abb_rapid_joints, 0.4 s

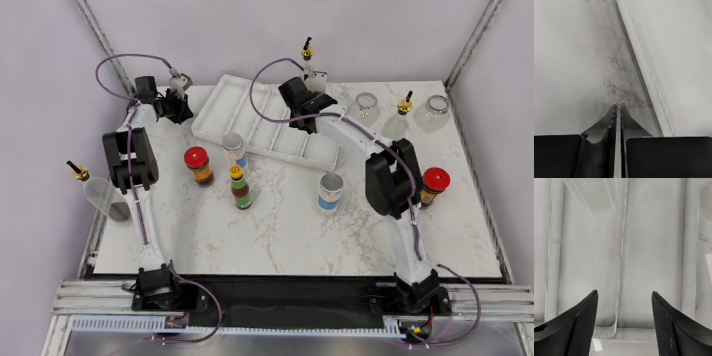R joints 33 127 111 -40 33 35, 490 -70 123, 70 -18 -69, -22 -97 3, 47. L joints 11 144 116 -20 39 35, 610 332 30, 63 -51 -58, -63 -78 1, 0. Camera -174 0 949, 49 6 -87, 2 -100 -5
T_ROB_R: MoveAbsJ [32.8,126.6,111.4,-39.8,33.1,35.2], vmax, fine, tool0;
T_ROB_R: g_MoveTo 47.0;
T_ROB_L: MoveAbsJ [10.8,144.1,116.0,-20.3,38.6,34.6], vmax, fine, tool0;
T_ROB_L: g_MoveTo 0.0;

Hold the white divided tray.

T_ROB_R: MoveAbsJ [33.0,130.1,107.8,-37.2,33.8,41.1], vmax, fine, tool0;
T_ROB_R: g_MoveTo 46.0;
